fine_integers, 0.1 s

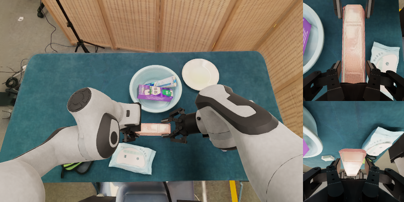R 386 -75 162, -4 76 -64, -100 -5 -1, 48. L 382 43 164, 2 -34 -94, -100 -5 0, 48. Camera 226 -29 856, 37 2 -93, 5 -100 0
38625,-7475,16219,-17567,16592,8105,4784,38165,4344,16411,20865,-19874,3676,4789

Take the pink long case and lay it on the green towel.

38619,-7454,16231,-17567,16596,8130,793,38151,4341,16398,20868,-19868,3655,793
